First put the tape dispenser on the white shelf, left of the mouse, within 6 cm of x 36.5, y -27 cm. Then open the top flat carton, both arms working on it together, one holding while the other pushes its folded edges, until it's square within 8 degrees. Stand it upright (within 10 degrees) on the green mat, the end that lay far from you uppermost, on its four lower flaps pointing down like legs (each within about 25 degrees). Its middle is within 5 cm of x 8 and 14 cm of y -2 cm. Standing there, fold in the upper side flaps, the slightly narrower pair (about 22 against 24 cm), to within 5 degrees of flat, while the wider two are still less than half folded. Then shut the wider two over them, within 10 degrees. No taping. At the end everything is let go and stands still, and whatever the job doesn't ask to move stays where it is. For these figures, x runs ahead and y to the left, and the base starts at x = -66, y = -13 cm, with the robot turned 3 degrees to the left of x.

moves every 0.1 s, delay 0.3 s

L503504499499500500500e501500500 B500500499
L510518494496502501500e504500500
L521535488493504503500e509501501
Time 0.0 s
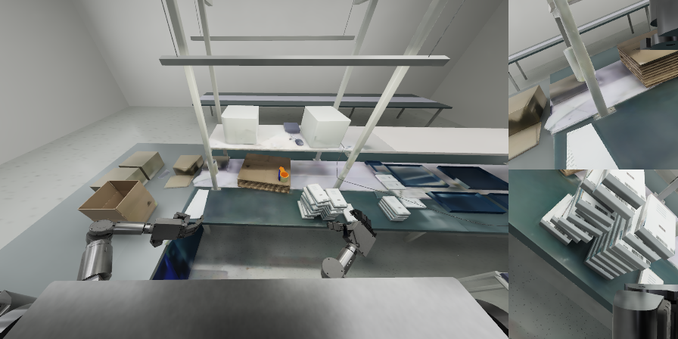C541 R613672340481570569402492481124e608635235 L405674349467546582594508534129e390630259 E500541

L531549480490507505500e513501500
L540559470488510507500e516500501
L547565459487514509500e519500501
L551567446487519510500e520499501
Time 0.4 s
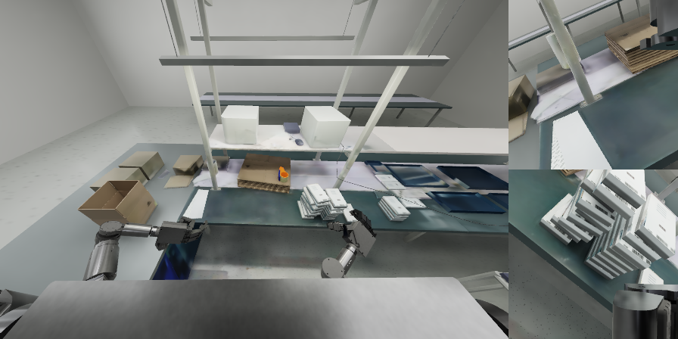C541 R613672340481570569402492481124e608635235 L411685345469552580595514528128e393630259 E500541

L551565435488523512500e521499501
L548560427489527513500e522498501
L541552422492531512500e522497502
L531544421494534512500e522497500
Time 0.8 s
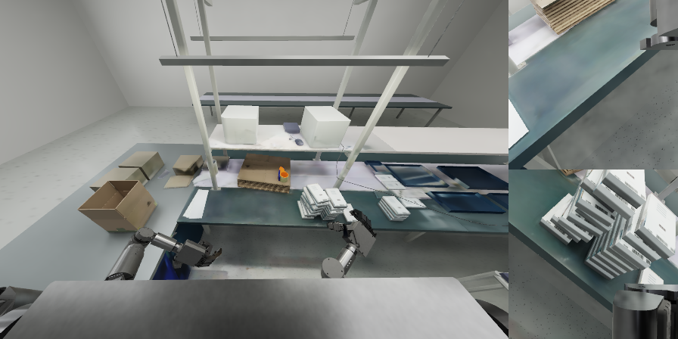C541 R613672340481570569402492481124e608635235 L432713325479563575595531500128e401630260 E500541

L521536424496535511500e521496501
L512528431498536509500e518496500
L503521442500534507500e516496500
L498515453501531505500e513497499
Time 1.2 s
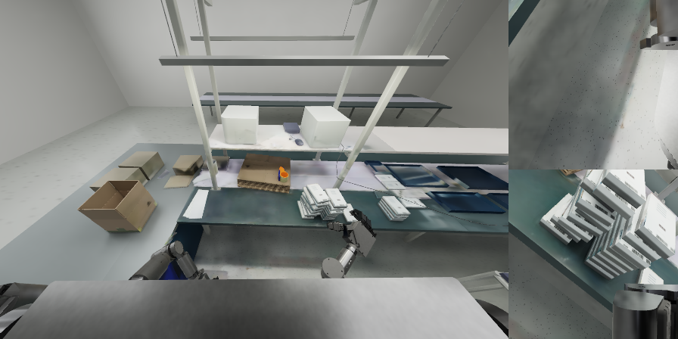C541 R613672340481570569402492481124e608635235 L447734292502570571576545453128e410629261 E500541

L495511464501526504500e512497500
L495508476501519502500e509497500
L498504487500511501500e506498500
L500501495500504500500e503499500
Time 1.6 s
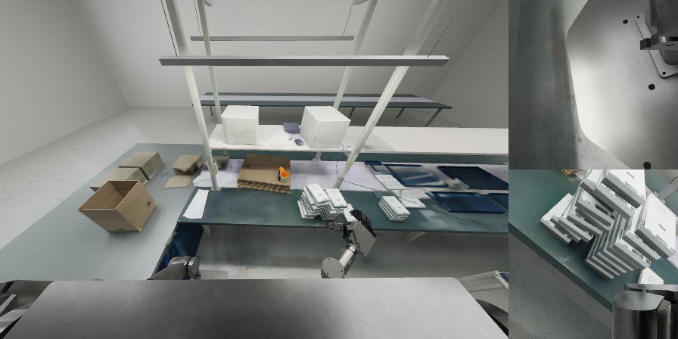C541 R613672340481570569402492481124e608635235 L448743268528572563540550424128e416627262 E500541

L501501497
L501501498
hold
hold
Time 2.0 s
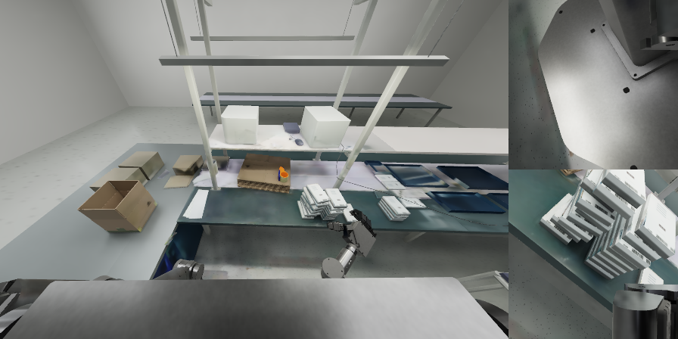C541 R613672340481570569402492481124e608635235 L448744264536573559529551419128e419626262 E500541

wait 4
L500500500494500501500
L500500500488500501500
L502501503487500501500
L500501500488499501500
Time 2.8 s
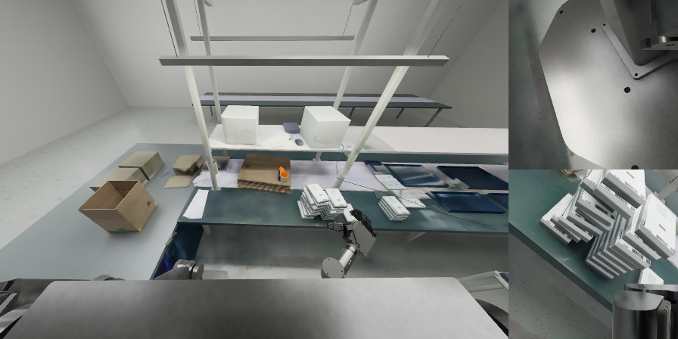C541 R613671340481570569402492481124e608637235 L447744263536574557528550418128e419627263 E500541

R500497500 L500503499491500501500
R500494499 L500503501491501502500e510516509
R501492499 L500500500491500501500e513515511
R501491499 L501503501492500501500e511514511
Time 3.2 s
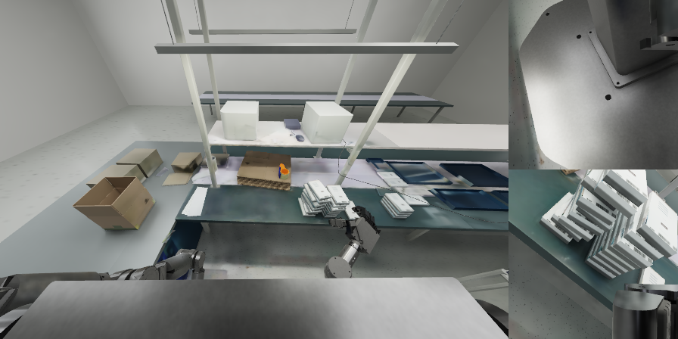C541 R611662340481570569402492481124e608634234 L445733263535583544529535411128e421620271 E500541

R501490499 L501502499492499501500
R501491499 L501503500492500501500
R501491499 L500503502491500501500
R501491499 L500502501493500501500
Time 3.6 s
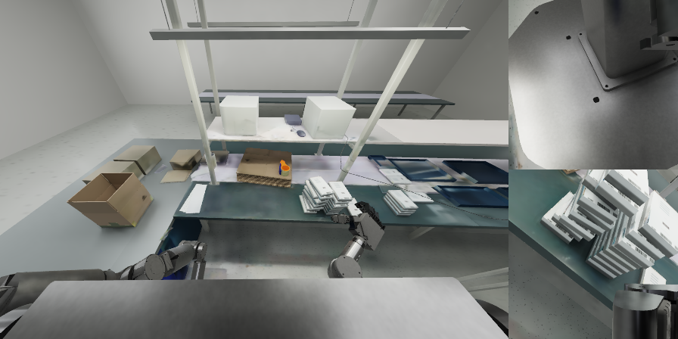C541 R611652341481570569402492481124e609633233 L445722263533588534528525407128e425616276 E500541

R501491499 L500503501497501501500
R501490499e501495499 L501502500e501496499
R502489499e501491499 Le501493498
R501490499e500491499 Le499494497
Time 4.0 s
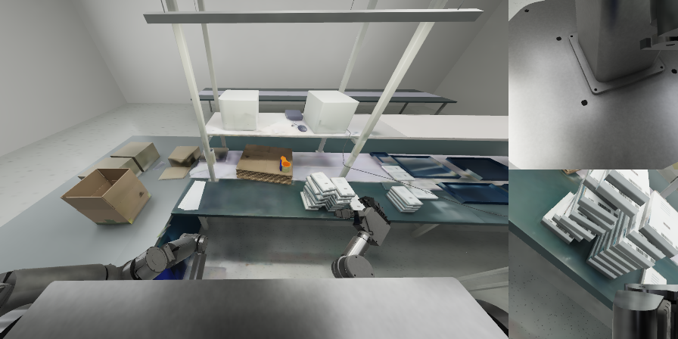C541 R609643341480569569402492481124e609632232 L444713263532591525528516405128e424613279 E500541

R500493500e500491500 Le498495497
R500496500e500491500 Le499494497
R500497500e500491500 Le499494497
Re500491500 Le498495496
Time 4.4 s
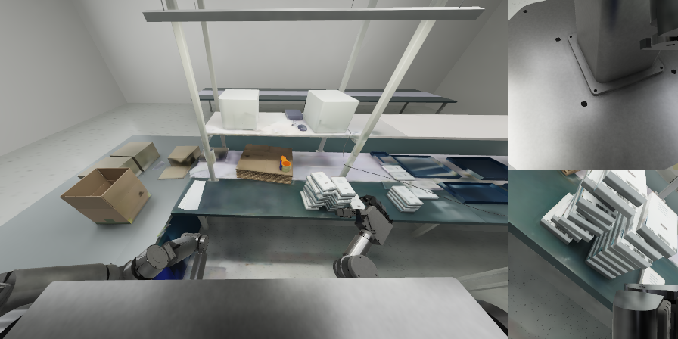C541 R611640337481570569402492481124e610632229 L445712261533591524527515405128e426612277 E500541

Re500491499 Le498495496
Re500491499 Le498494497
Re500491499 Le498494497
Re500491499 Le498495496
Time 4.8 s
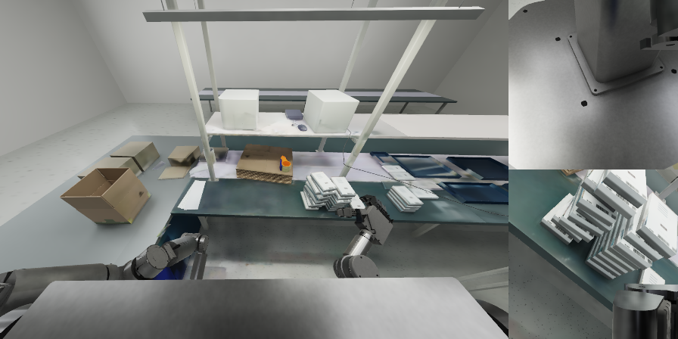C541 R611640337481570569402492481124e610632229 L445712261533591524527515405128e426612277 E500541

Re500491499 Le498495496
Re500491499 Le498494497
Re500491499 Le498494497
Re500491499 Le498495496
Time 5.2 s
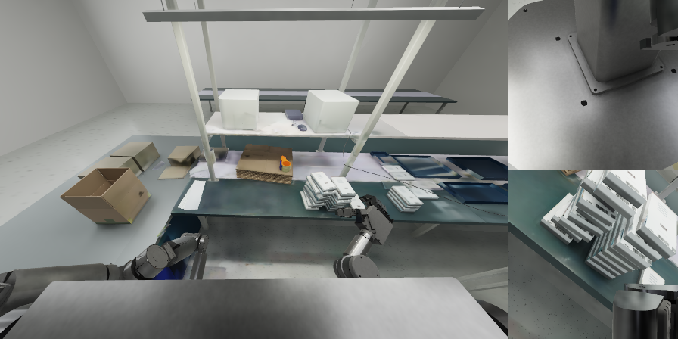C541 R611640337481570569402492481124e610632229 L445712261532591524527516405128e426612277 E500541

Re500491499 Le498495496
Re500491499 Le498494497
L497501502e500501499
L489505507503501502500e500503496
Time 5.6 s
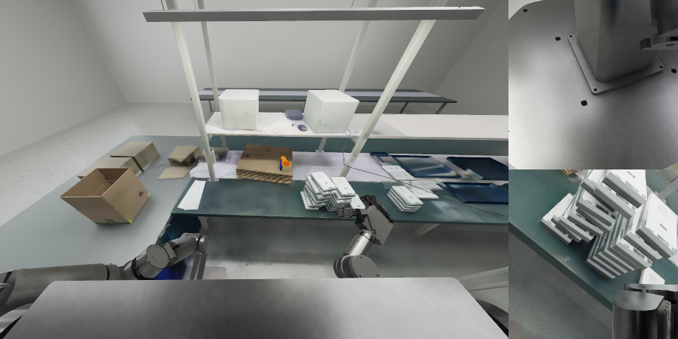C541 R611640337481570569402492481124e610632229 L445712261532591524527516405128e426612277 E500541

L481509513506503505500e501504492
L476510519508504506500e502506489
L474509527511506506500e503509483
L475507534514508506500e504511477
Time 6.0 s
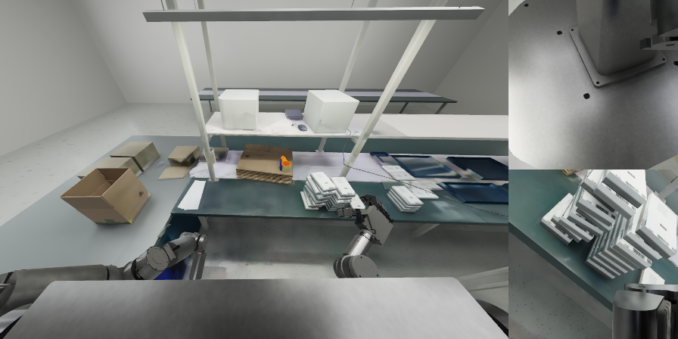C541 R611640337481570569402492481124e610632229 L442714263531591527526519405128e426613275 E500541

L481503538515509505500e501510480
L492497540516510502500e501508481
L502491541517511500500e502509478
L513487537516513499500e501507479
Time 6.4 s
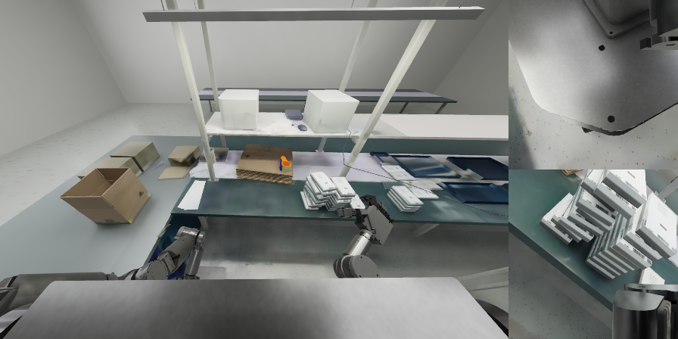C541 R611640337481570569402492481124e610632229 L431717276526588541513538409128e428617269 E500541

L522482533516513497500e500506480
L528479527514513494500e500506480
L532479519512512494500e500505483
L530480513510510494500e499504486
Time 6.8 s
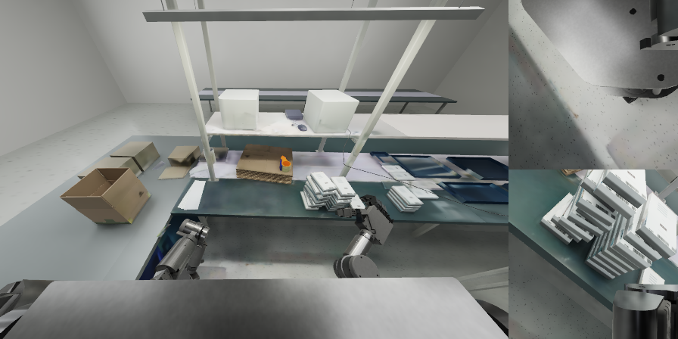C541 R611640337481570569402492481124e610632229 L433713294534575556498561420128e428620260 E500541

L524484506507508495500e499503489
L514491503504504497500e500501494
L505497500e500500498
hold
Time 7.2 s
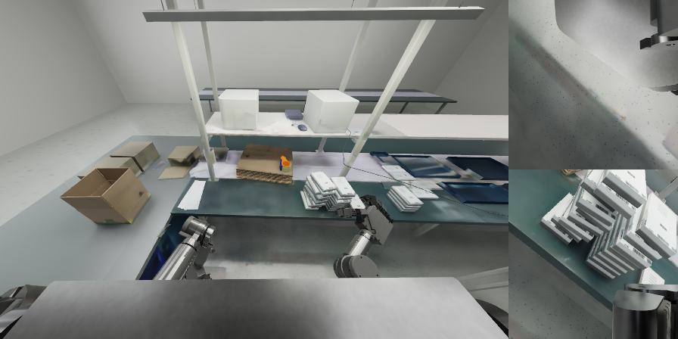C541 R611640337481570569402492481124e610632229 L446704302551561561491574433128e428622253 E500541

hold
hold
hold
L497500506502501500500e497501500
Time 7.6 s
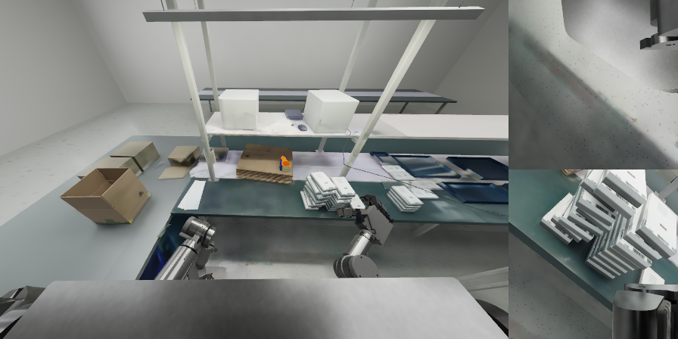C541 R611640337481570569402492481124e610632229 L448703302553559561491575435128e427623251 E500541

L490499522509503499500e486505499
L482495541517507496500e471510496
L478488554523511495500e459512494
L480477557527515495500e450511493
L489463552529520494500e443508491
L500452540528524494500e440503490
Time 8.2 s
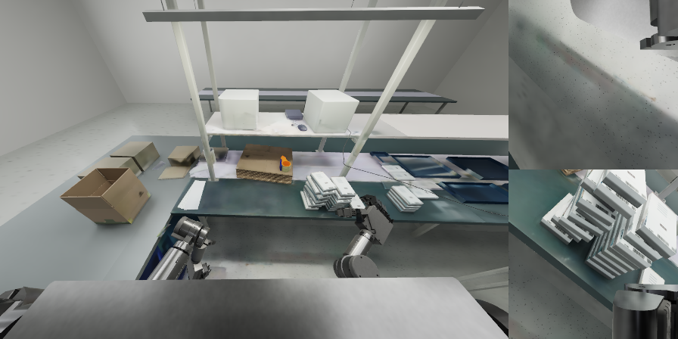C541 R611640337481570569402492481124e610632229 L443701315560545566490586451128e418626250 E500541

L511447522526526494500e442498491
L518447505523526494500e446494490
L522455490517524495500e454491492
L520465485512518496500e466491495
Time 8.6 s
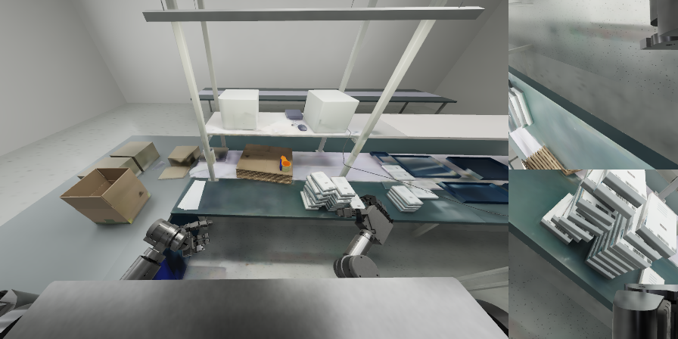C541 R611640337481570569402492481124e610632229 L441683336583511555490599495128e395628247 E500541

L512479489507511497500e480494497
L504493495502504499500e492497498
hold
hold
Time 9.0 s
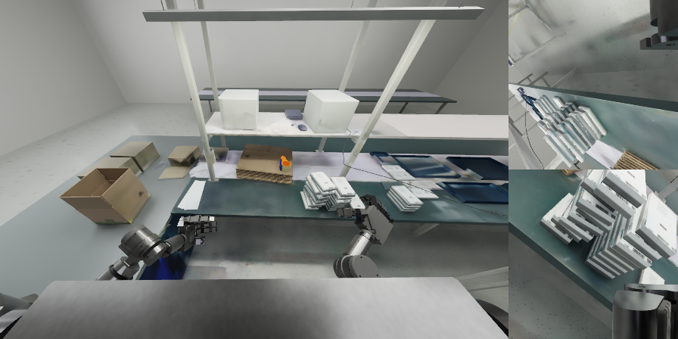C541 R611640337481570569402492481124e610632229 L449665333596494527500598521128e378626243 E500541

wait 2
B505500500
B510500500
B515499500
B518499500
B519499500
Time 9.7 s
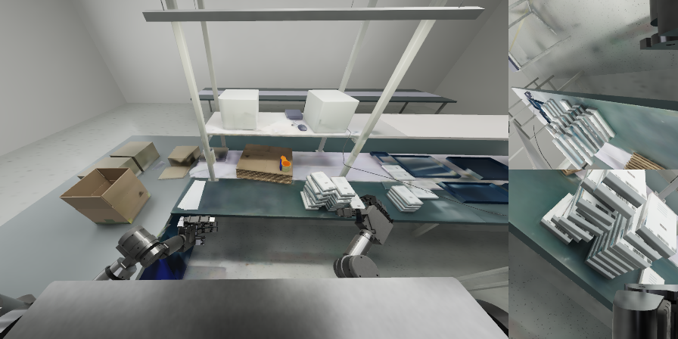C541 R611640337481570569402492481124e610632229 L450665332597494524501598521128e376625244 E500541

B520499500
B520499500
B520499500
B520499500
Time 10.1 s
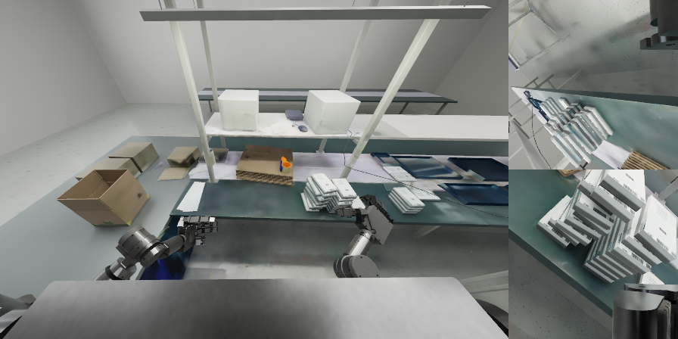C541 R609641339481570569402492481124e608633230 L448666334597494524501598521128e374626245 E500541

B519499500
B519499500
B519498500
B519498500
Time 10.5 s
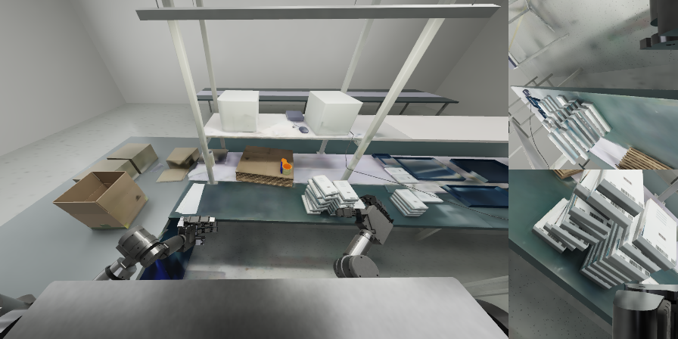C541 R612645344480570569402492480124e612637235 L451669336596494526501598521128e379630247 E500541

B520498500
B520498500
B520498500
B520498500
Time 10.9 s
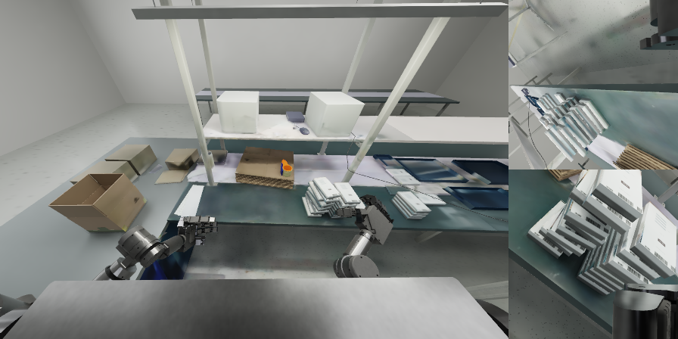C540 R608639343481570569402492481124e607631234 L447664338597494524501598521128e374624249 E500541

B520498500
B520499500
B519499500
B519499500
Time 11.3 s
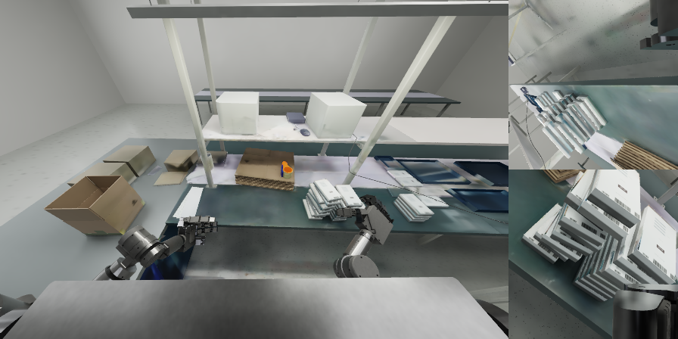C541 R610642335480570569402492480124e610634226 L449666328597494525501598521128e376627239 E500541

B519498500
B520498500
B520498500
B520498500
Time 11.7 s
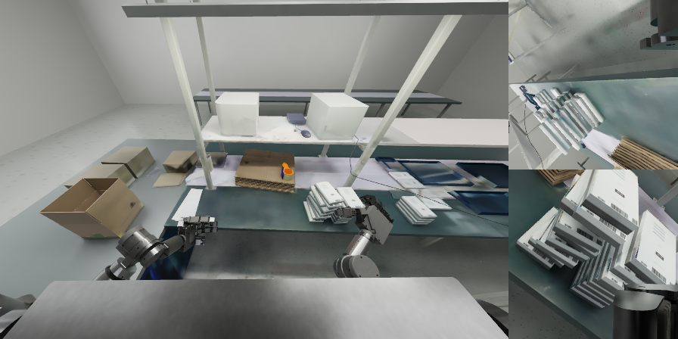C541 R610636346480570569402492480124e611629238 L450661339597494525501598521128e377622250 E500541

B520498500
B519499500
B519499500
B519499500
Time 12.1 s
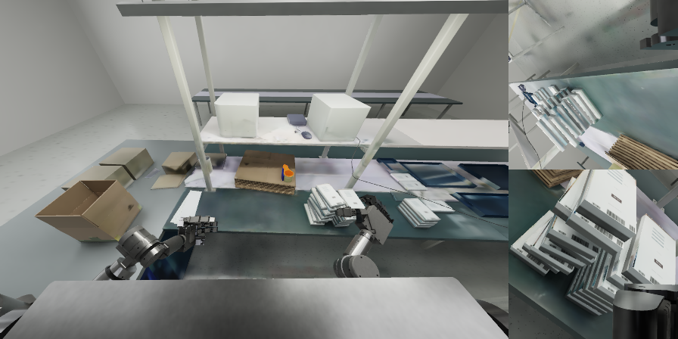C540 R611640344480570569402492480124e612633235 L451665337597494525501598521128e378626248 E500541

B520498500
B520498500
B520498500
B520498500
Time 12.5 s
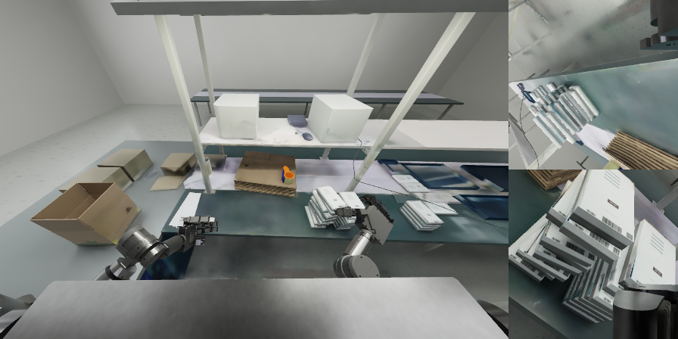C541 R613641341481570569402492481124e612633232 L452666335597494525501598521128e378626246 E500541

B520498500
B520498500
B519498500
B519499500
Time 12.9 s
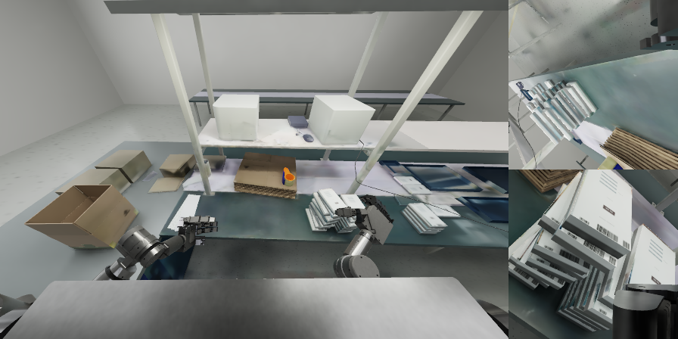C541 R611640340480570569402492480124e611632232 L450665334597494525501598521128e377625245 E500541

B519499500
B519499500
B520498500
B520498500
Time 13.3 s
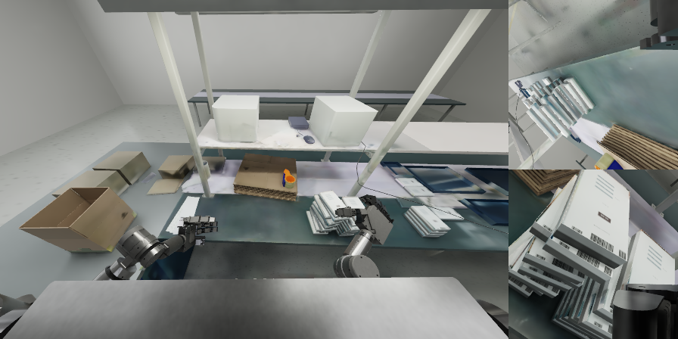C541 R608635342480570569402492480124e608627234 L447659335597494525501598521128e375620246 E500541

B520498500
B520498500
B520498500
B520499500
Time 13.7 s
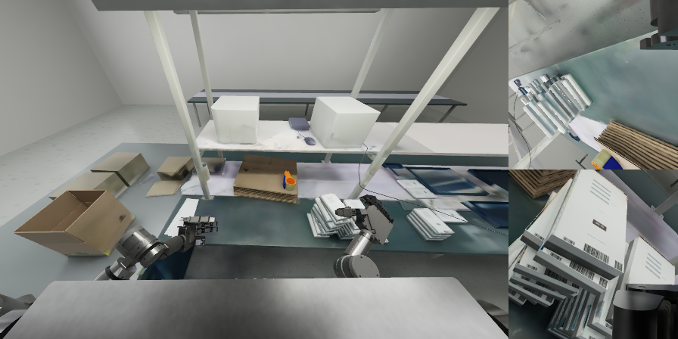C541 R610637338481570569402492481124e609629229 L449661332597494524501598521128e375622244 E500541

B519499500
B519499500
B519498500
B519498500
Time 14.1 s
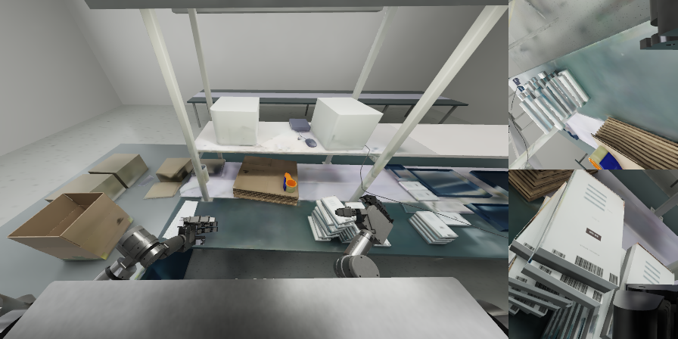C541 R607642344481570569402492481124e606634235 L446667338597494525501598521128e372627249 E500541

B520498500
B520498500
B520498500
B520498500
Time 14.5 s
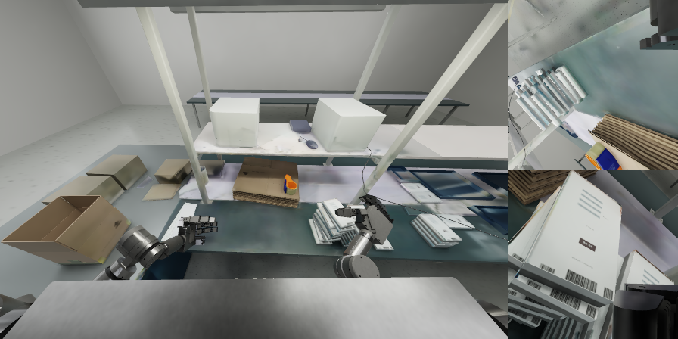C541 R607644343480570569402492480124e607636235 L446669337597494525501598521128e373629248 E500541

B520498500
B520499500
B519499500
B519499500
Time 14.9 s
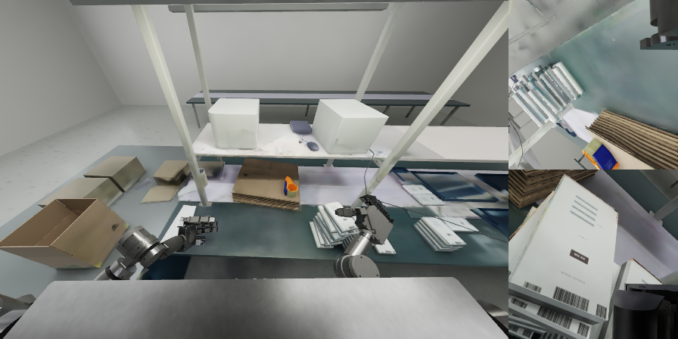C541 R609639344480570569402492479124e610631235 L448664336596494526501598521128e376624246 E500541

B519498500
B520498500
B520498500
B520498500
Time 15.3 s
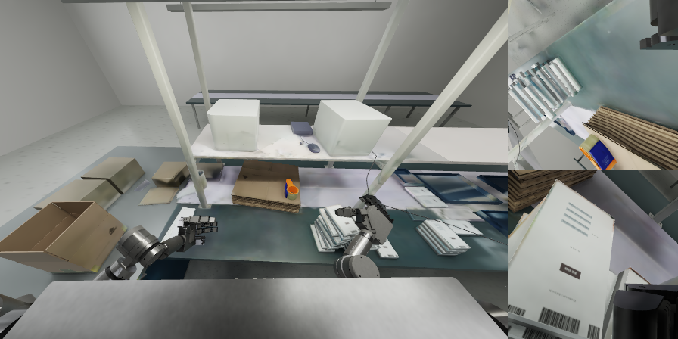C541 R608641345481570569402492481124e607633237 L447666339597494525501598521128e374626251 E500541

B520499500
B519499500
B519498500
B519498500
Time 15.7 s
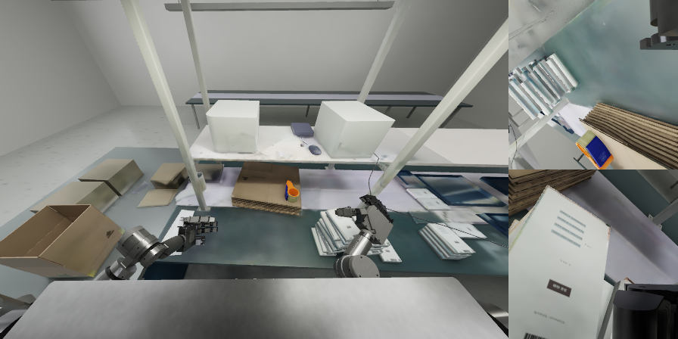C541 R611643342480570569402492480124e611635233 L450667335597494525501598521128e378628246 E500541

B520498500
B520498500
B520499500
B520499500
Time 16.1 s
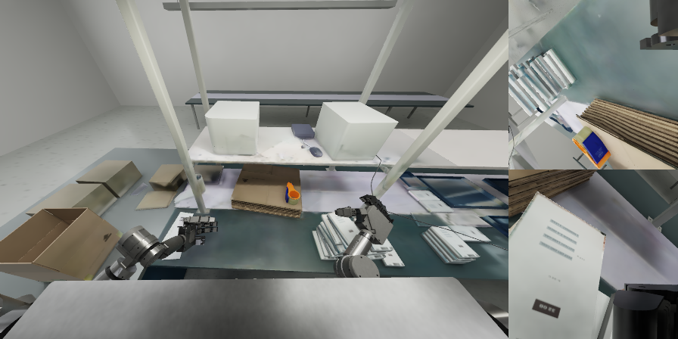C541 R611641342480570569402492480124e612633233 L451666335597494525501598521128e378626246 E500541

B520499500
B520498500
B519498500
B519498500
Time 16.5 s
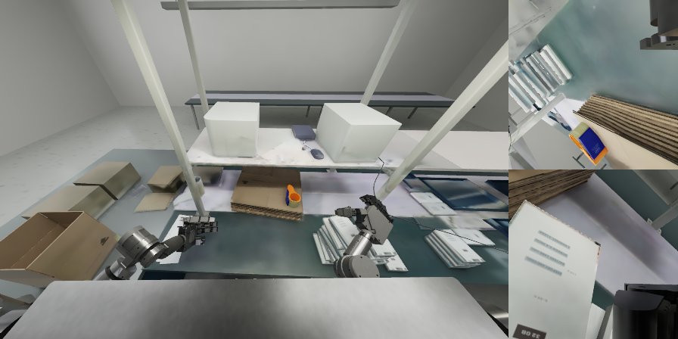C541 R607637343481570569402492481124e606629235 L446662338597494524501598521128e372622250 E500541

B519498500
B519498500
B520498500
B520498500
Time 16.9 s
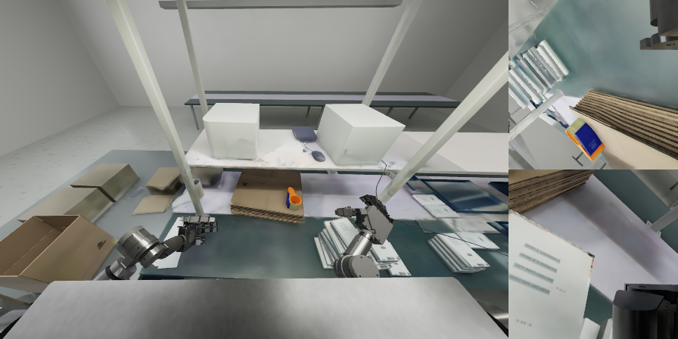C541 R612640341481570569402492481124e611632233 L451665336597494524501598521128e377625247 E500541

B520499500
B520499500
B520499500
B519498500
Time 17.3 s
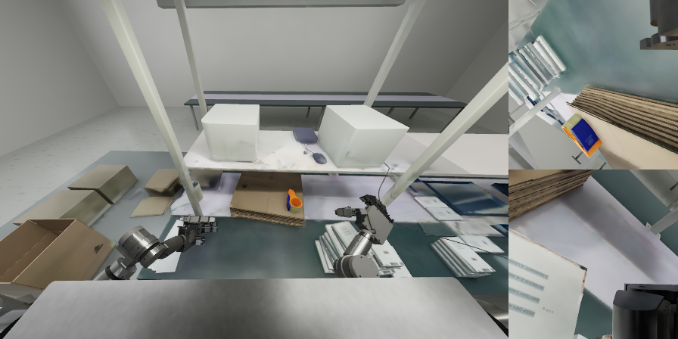C541 R610640341481570569402492481124e609633232 L449665336597494524501598521128e375626248 E500541

B519498500
B519498500
B520498500
B520498500
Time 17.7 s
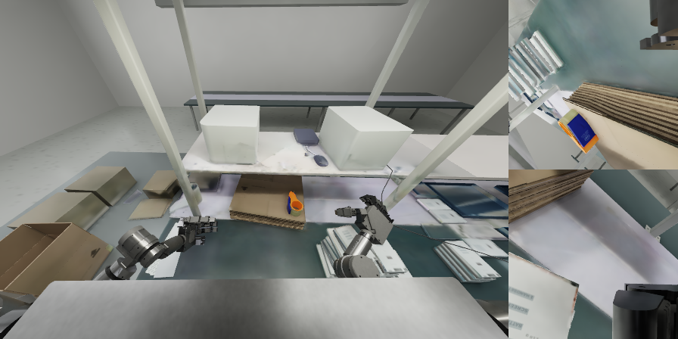C541 R609644345481570569402492481124e608636237 L448669339597494525501598521128e374629250 E500541

B520498500
B520499500
B515499500
B510499500
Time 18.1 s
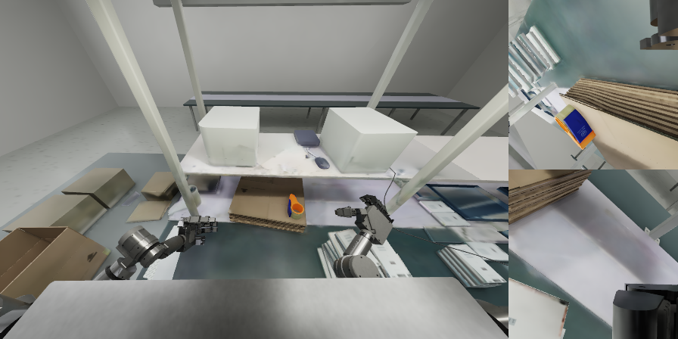C541 R612640341481570569402492481124e612633233 L452665335597494525501598521128e378626246 E500541

B505499500
hold
hold
hold
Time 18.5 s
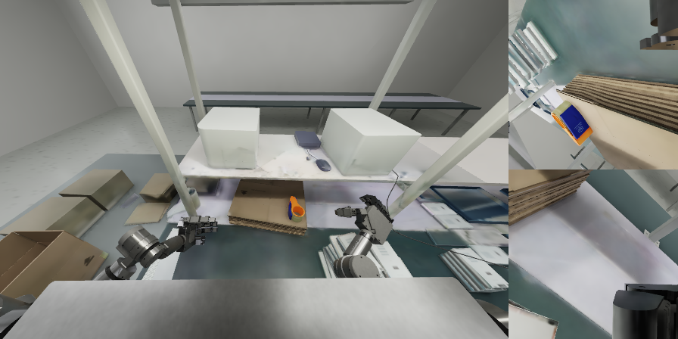C541 R610643342480570569402492480124e611635233 L450668335597494525501598521128e377628245 E500541

R500500501500499500500e501499499
R498502504499497498500e502499498
R494504507497494497500e504499497
R491506510496490496500e506498495
R489507512496487495500e508498493
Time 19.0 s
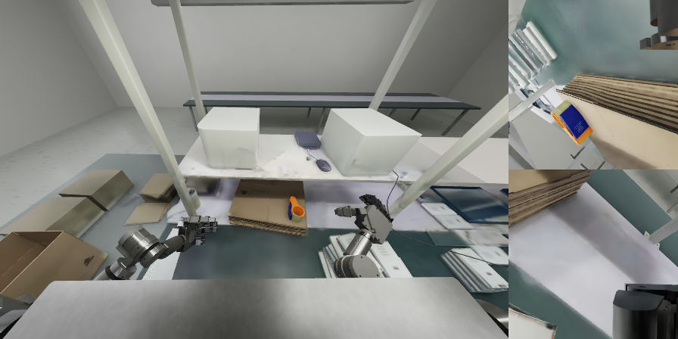C541 R610643342480570569403493479124e611635233 L450668335597494525501598521128e377628245 E500541

R486510512495485494500e509497492
R483512511494483493500e509497492
R480514509494482493500e510496492
R478515507494481494500e510496492
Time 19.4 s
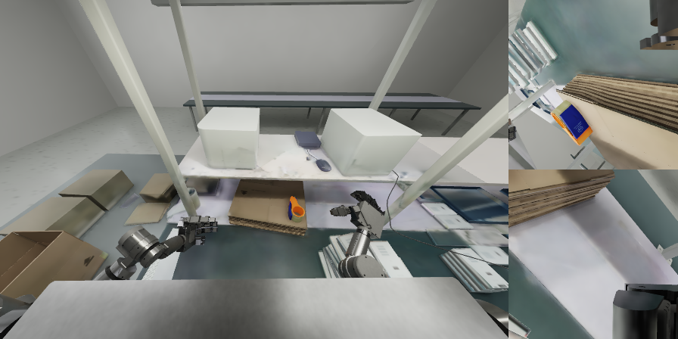C541 R605646347474575561407498463124e614634231 L450668335597494525501598521128e377628245 E500541

R477516504494481494500e510496491
R477516500494480494500e510495491
R477515496494480494500e510495491
R477514493495481495500e510495492
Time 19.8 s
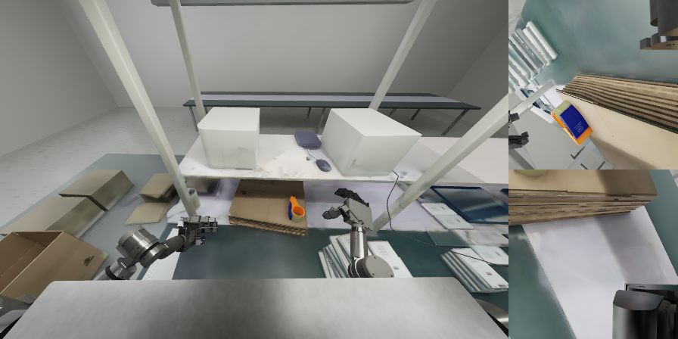C541 R596652350468583545421502439124e618633227 L450668335597494525501598521128e377628245 E500541

R479513490496482496500e509495492
R482511489496484496500e508495493
R484509489496486496500e507496495
R487507490497489498500e505497496
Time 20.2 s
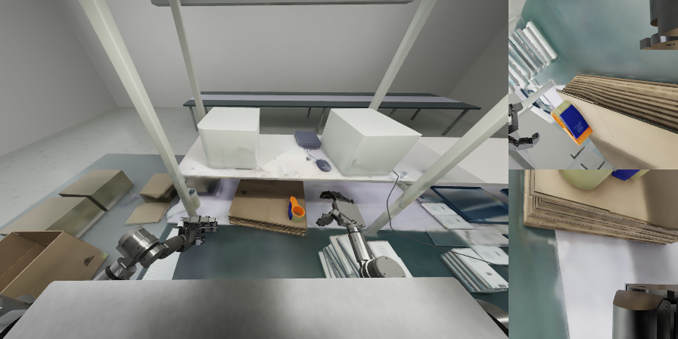C541 R586659348464589529442503419124e622631224 L450668335597494525501598521128e377628245 E500541

R490505492499492499500e504497496
R494502495499495499500e502498498
R498501498e501499499
hold
